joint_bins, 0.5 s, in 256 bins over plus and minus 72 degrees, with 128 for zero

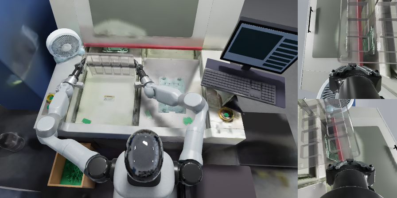R joints -145 -79 88 70 42 -16 35, 786 117 247, 90 44 0, 12 -24 96, 0. L joints 154 29 -102 -56 -4 -19 -23, 781 483 249, 97 -23 -1, -1 0 -100, 0. Camera -104 -18 1301, 47 1 -88, 4 -100 1

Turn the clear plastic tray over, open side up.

125 127 127 127 127 128 131 0 132 129 129 129 129 128 124 0
